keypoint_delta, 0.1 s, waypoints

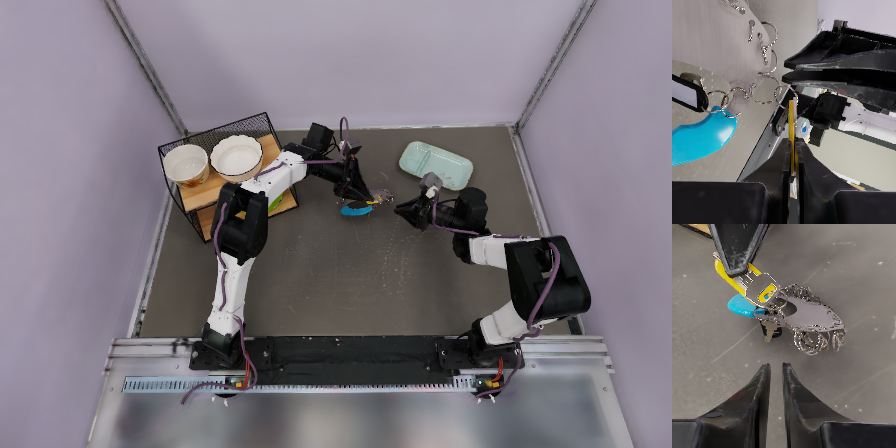R 143 835 513, -84 16 52, 52 1 85, 11. L 61 809 535, 90 40 -16, 40 -92 -6, 4. Camera 960, -3 87 49, 100 3 0

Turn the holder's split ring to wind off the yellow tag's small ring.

R500502500502498506498498498 L500503502497503495501495495
